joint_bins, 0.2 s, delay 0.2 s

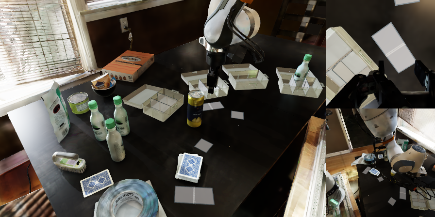R joints -28 26 4 -131 -3 156 -33, 479 -210 94, -1 1 -100, -21 98 1, 50. Camera 195 495 546, 49 -63 -60, -80 -60 -3

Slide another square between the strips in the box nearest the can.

123 123 128 112 125 138 120 168
